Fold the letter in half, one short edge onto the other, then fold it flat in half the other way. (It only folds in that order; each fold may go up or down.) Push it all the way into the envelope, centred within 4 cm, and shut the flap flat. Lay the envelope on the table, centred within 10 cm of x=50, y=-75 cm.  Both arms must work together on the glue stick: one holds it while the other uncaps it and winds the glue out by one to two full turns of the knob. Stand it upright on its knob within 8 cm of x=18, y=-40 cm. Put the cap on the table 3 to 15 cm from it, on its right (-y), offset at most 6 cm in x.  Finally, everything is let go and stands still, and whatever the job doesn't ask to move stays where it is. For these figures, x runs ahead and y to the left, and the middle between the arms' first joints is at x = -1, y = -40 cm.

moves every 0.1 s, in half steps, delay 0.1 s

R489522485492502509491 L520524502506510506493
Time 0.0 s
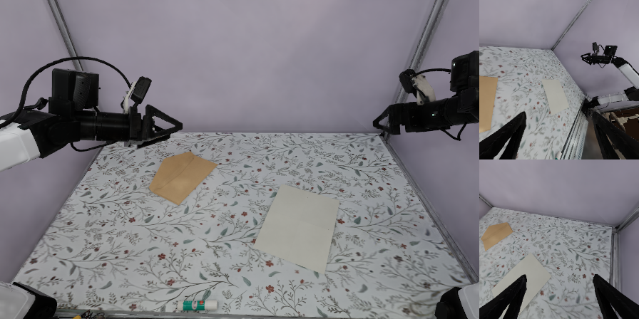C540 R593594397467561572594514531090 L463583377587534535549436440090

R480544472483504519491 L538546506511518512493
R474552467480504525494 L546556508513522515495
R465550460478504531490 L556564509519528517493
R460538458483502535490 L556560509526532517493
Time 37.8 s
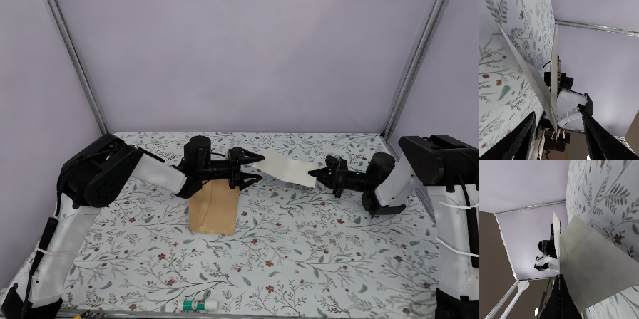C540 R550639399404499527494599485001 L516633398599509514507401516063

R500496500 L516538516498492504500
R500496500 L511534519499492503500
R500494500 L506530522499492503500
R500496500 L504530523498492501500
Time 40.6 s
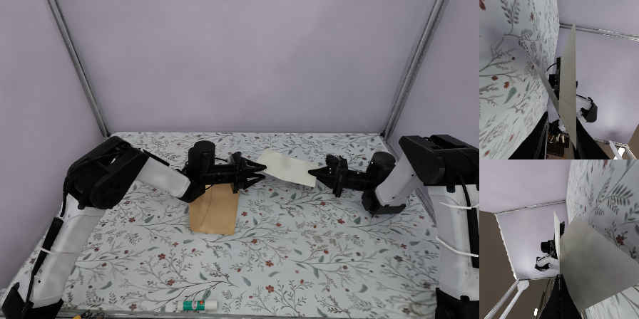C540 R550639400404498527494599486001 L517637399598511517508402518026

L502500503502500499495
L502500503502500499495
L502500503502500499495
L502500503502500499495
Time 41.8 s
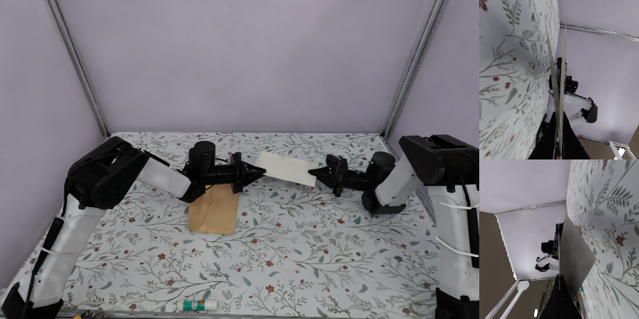C540 R550639400404498528494599486000 L517637399598511517508402518004

L501496502
L501496502
L501494502502500499509
L501494502
L501496502
L501496502
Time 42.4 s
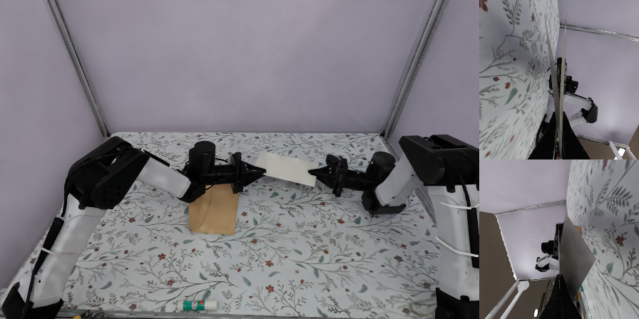C540 R551639400404498528494599486000 L517637399598511517508402518004

L501496502
L503496501
L503496501
L501496502
L500496500
L500494500
L500496500
L500496500
L500496500
L500496500
L500496500
L500496500
L500496500
L500496500
L500496500
L500496500
L500496500
L500496500
hold
hold
hold
L500496500
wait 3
R500500500500500500514
R500500500500500500508
R500500500500500500506
hold
hold
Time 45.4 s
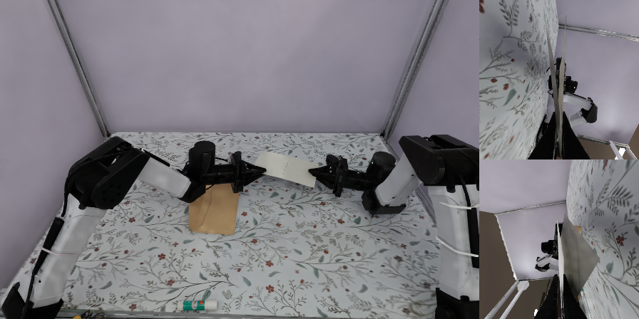C540 R551639400404498527494599486007 L517637400598510518507402517004

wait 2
R517502502
R534502503
R550504503
R560504505
R573506511
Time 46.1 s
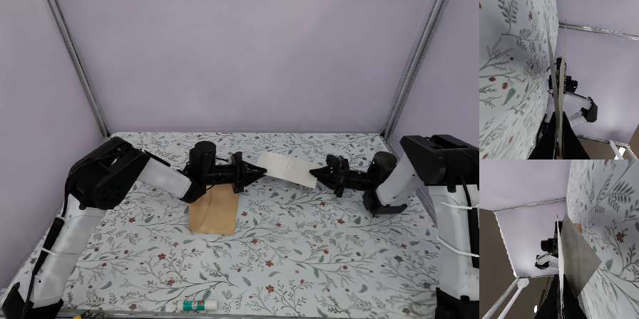C540 R553638398403498524495599487007 L518637398598510516508402517004

R578510515498506501500 L494500506
R557514511 L495500507
R533518506494502501500 L495500507
R513502486493504495500 L495484507507498496500
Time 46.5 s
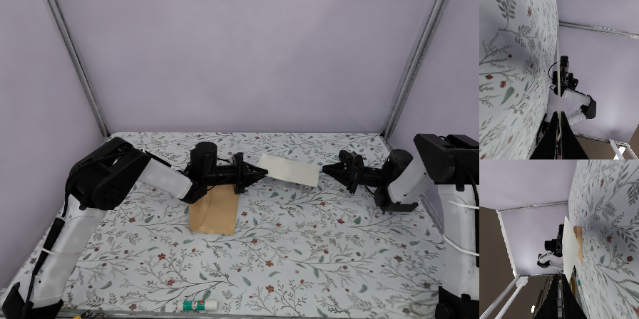C540 R562636400404497527495599491007 L518637398598511516508402517003

R505484469492506486500 L496470505517500493500
R505462456494508481500 L496454505526500490500
R505442453499510475500 L494440506531500487500
R506458458497512474500 L494446506527498487500
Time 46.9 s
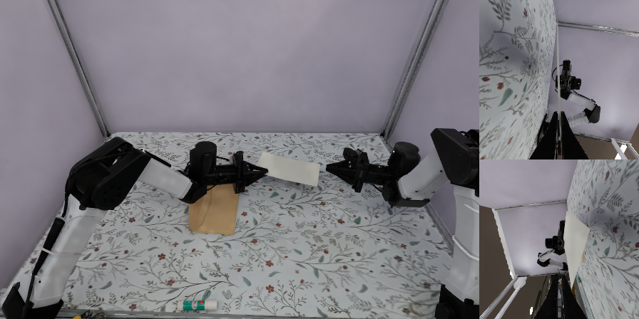C540 R562624395404502527501600496007 L518635398598508517506401511003

R507498459486512476500 L494454506522498490500
R506526462477512481500 L496462505514498492500
R505546472473508485500 L495468503510498494500
R504540475477508488493 L495470503509500495500
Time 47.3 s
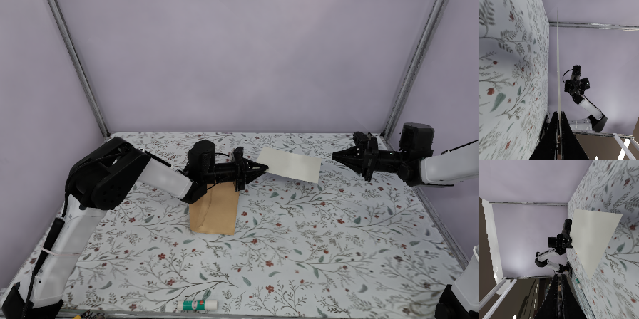C540 R562617391406511532511599498007 L518633399598505517504400506003

R503530477482506489493 L495470503509500495500
R503518477487506489500 L495470503509500495500
R504510479490504490500 L495470503509498495500
R503512482491504492500 L495470503509498495500
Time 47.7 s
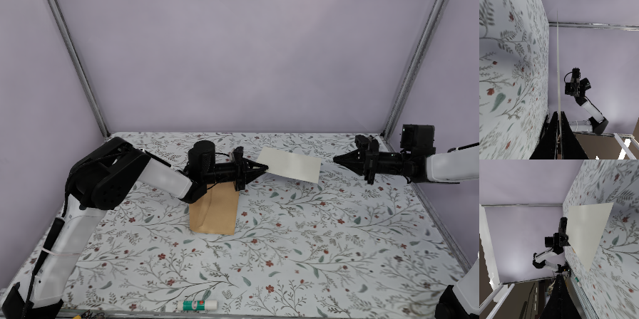C540 R562616388407516533515599495000 L518633399598505517504400506003

R503514485491504492500 L495472503506498494500
R504512486491504492500 L496474500506500494500
R503508489492504493500 L496478500504500495500
R505510493493504495500 L496480500
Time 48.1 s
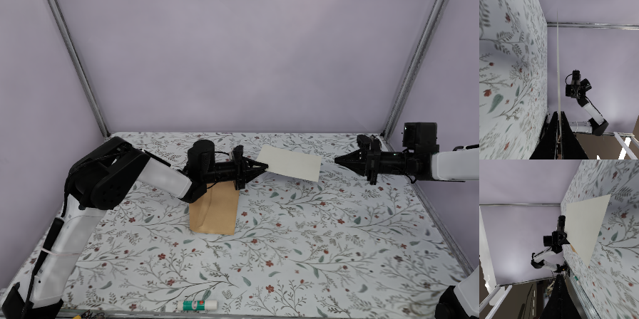C540 R561615385408519533518598493000 L518632399598504517503400504003

R505514497494504497500 L497482502
R504518500494502497500 L497480502
R504518500494502497500 L497480502
R504518500494502497500 L497482502
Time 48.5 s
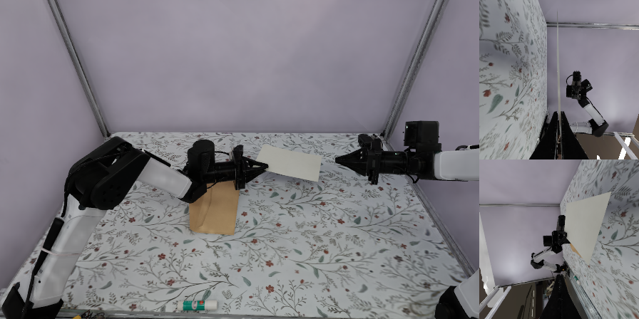C540 R562615385408520533519598493000 L518632399598504517503400504003

R504516502495502499500 L497482502
R504514502 L497482502
R504514502 L497482502
R504514502 L497482502
R504514502 L497482502
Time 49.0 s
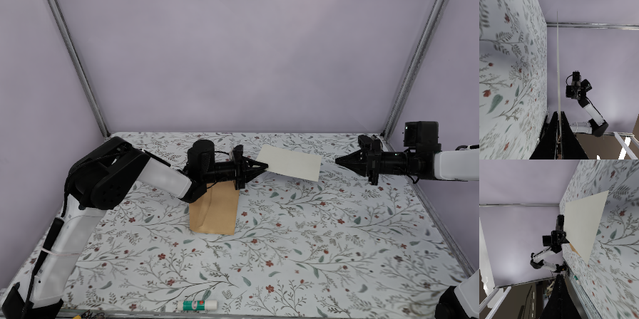C540 R562615385408520533519598493000 L518631399598503517503400504003

R504514502 L497484499
R504514502 L497488499
R504512502 L499496498
R503512501 L499504498
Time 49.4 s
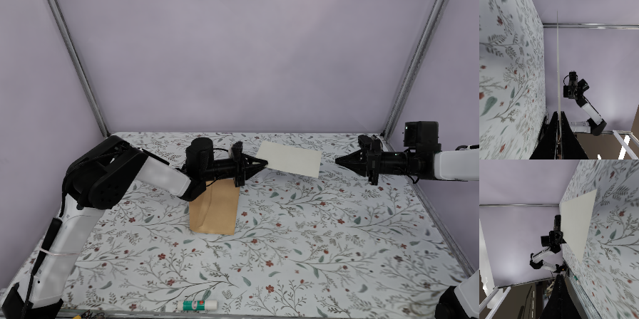C540 R562615385408520534519598492000 L518628399598501518501400501003

R503512501 L499508498
R503512501 L499510498
R503512501 L499510498
R503512501 L499508498
R503512501 L499508498
R503510501 L499510498
R503510501 L499510498
R502506499 L499510498
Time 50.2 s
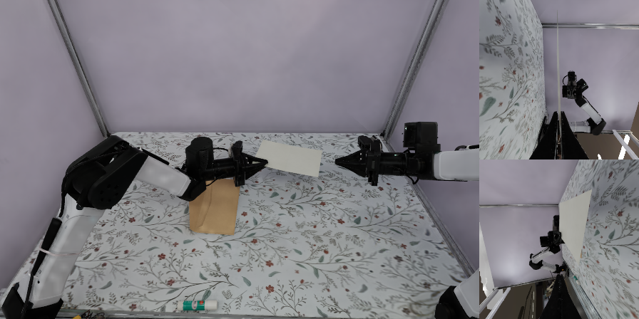C540 R562616385408521534519598491000 L518628399598501518501400501002

L499510498
L499508498
L499510498
R476504514 L499508498498500501490
R449506527 L499508498
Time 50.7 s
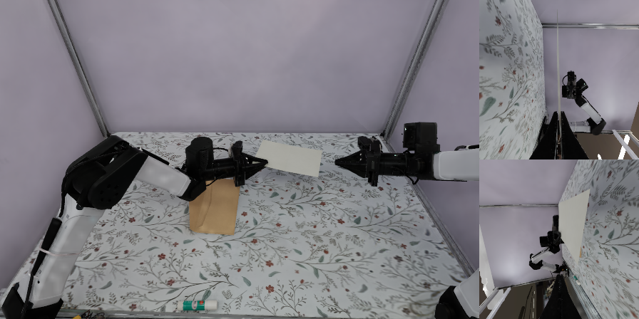C540 R562617385408521534519598491000 L518628399598501518501400501001

R442504531499498498500 L499508498
R431502540 L499510498
R433492552504502502500 L499510498
R442486552506502503500 L499508498
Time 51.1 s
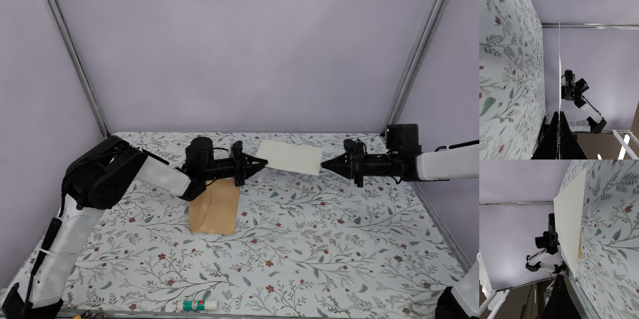C540 R551620389408524530521597489000 L518628399598501518501400501001

R450508542507502508500 L499510498
R463530535509504511500 L499510498
R473550529512504516500 L499510498
R476566518511504519500 L499510498
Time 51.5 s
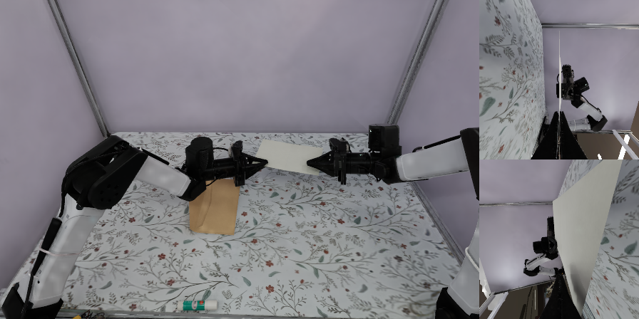C540 R545626394407521530518598490000 L518628399598501518501400501001

R479568512512504521500 L499510498
R479554512516502521500 L499510498
R460520518519502517500 L499510498
R441494522520502514500 L499508498
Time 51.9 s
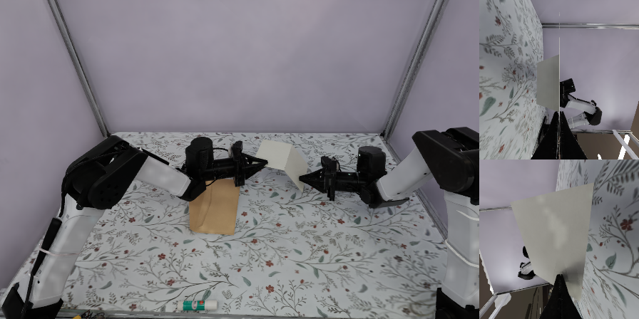C540 R542643395406515531511599487000 L518628399598501518501400502001

R426468528519502510500 L500506500
R420456537518502508500 L500504500
R424460541513504506500
R426470540507506505500
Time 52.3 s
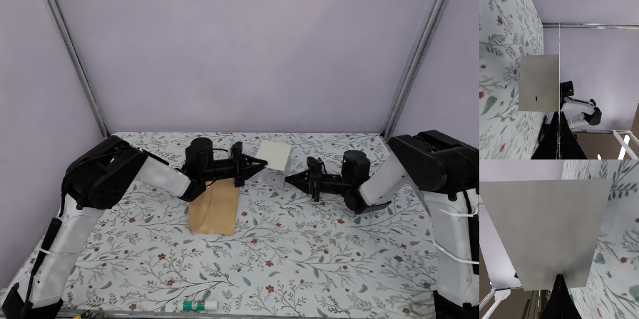C540 R530640397405510530509599495000 L518629399598501518501400502001

R451482531502506503500 L500504500
R472490520499506503500
R494494513498506504500 L500504500
R500496512498506504500
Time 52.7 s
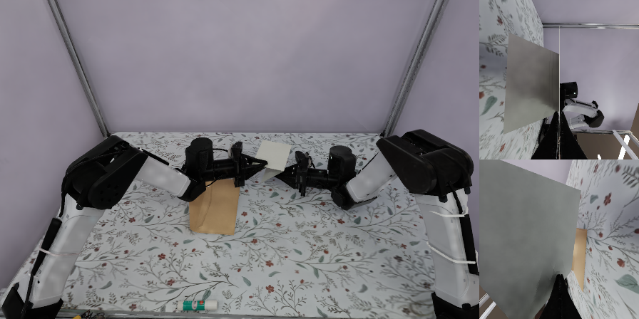C540 R524639400405509530508600496000 L518629399598501518501400502001

R502494511 L473506490501496509500
R502492511 L445510481502492515500
R501490509 L429508476504490519500
R494492506512498498514 L421490479510490517500
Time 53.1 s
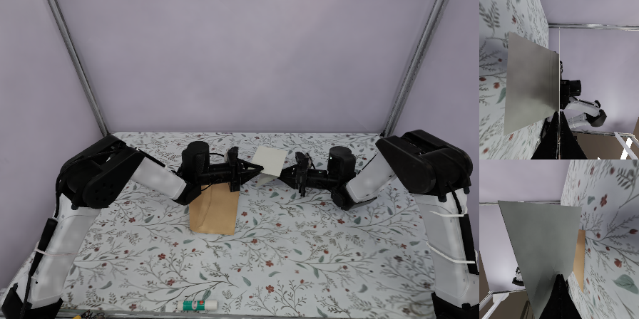C540 R524640400405510531508600495000 L511632395598508519507400505001

R489496502521492493508 L422486480513490518500
R486498499526490490506 L424500477512490521500
R482500497534486487500 L423512475509490525500
R478502490536484486500 L421518474508490526500
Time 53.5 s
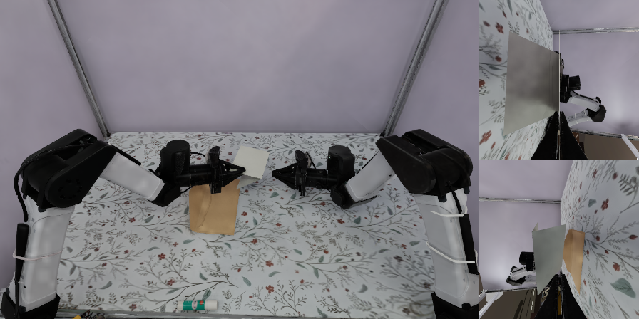C540 R523640400405511530513599503005 L499629392596513525513401501001

R476502486536482486505 L424520477508490526500
R472504484537480484510 L422520476508490526500
R472504484537480484509 L421522474508490526500
R475502484538480485500 L422524473506492527500
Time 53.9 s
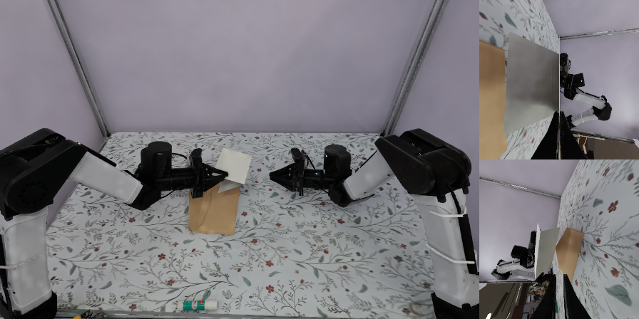C540 R521642399404515525520596519015 L486630387593521531523403498001

R475500484538480485506 L420526472504490528500
R475498484539478484506 L418526473504490528500
R476496486538480485500 L421530471503492529500
R475494484539478487506 L420532470503492529500
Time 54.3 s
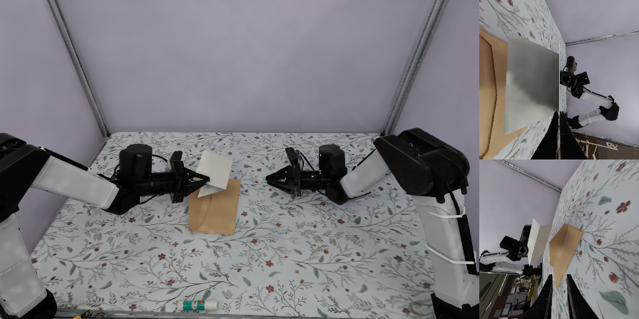C540 R518645397404520520526590535021 L473630384588529537532405497001

R474494483540478486506 L418532469503492529500
R475490484539478487500 L421536467500492528500
R472488484542476485505 L447534475499496522500
R471488482547474482505 L473530485496500516500
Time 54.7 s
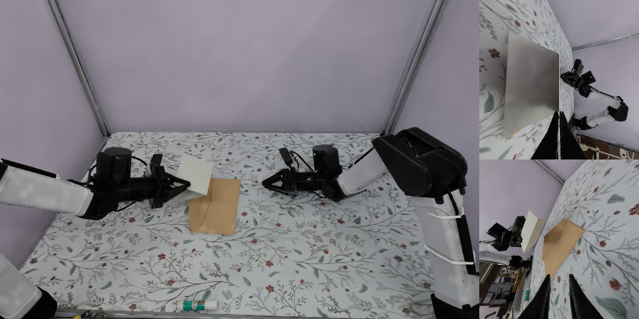C540 R516648395404525516529582550028 L461630380583535544541409496001

R470488480552474482509 L491532489494502513500
R470486480555472480506 L497532490493502511500
R469486483555474480509 L497526495493502508500
R470480487558474481506 L499522494495502507500
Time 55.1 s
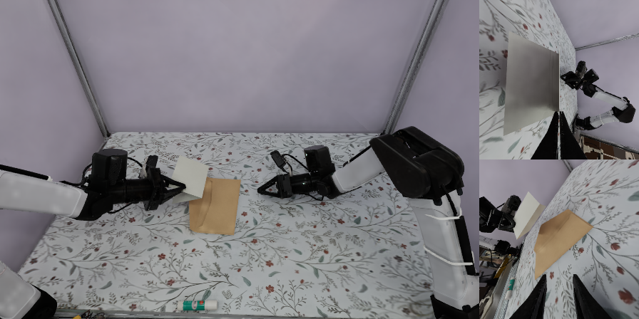C540 R512651391406533509530567568038 L460631379582538543544410496001

R471478489560474480509 L499520494495502507500
R471478489560474480506 L500520496497502506500
R471476489560474480509 L500520496496502505500
R471474489560476480505 L500518496496502505500
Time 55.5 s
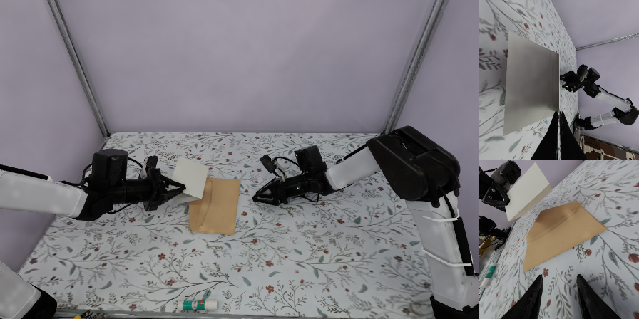C540 R509655388409542505526547585049 L460632379582538543544410496001

R477468497548482487500 L500518496496502505500
R478466499544484489506 L500518496496502505500
R481464504542484490506 L500518496496502505500
R480462502542484490500 L500518496496502505500
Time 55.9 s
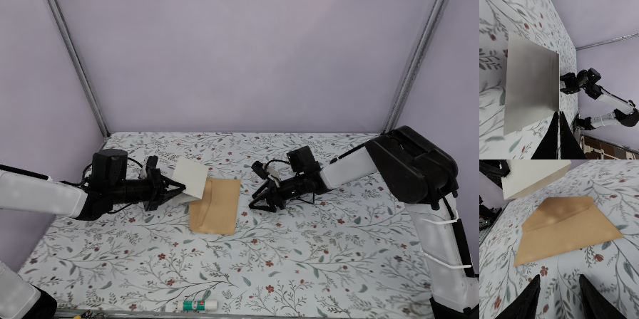C540 R507657386413549504521529593057 L460632379582538543544410496001

R477460500541484491505 L500518496496502505500
R477460500541484491505 L500516496496502505500
R475460501542484492500 L501516497
R480460505535488493500 L501512497
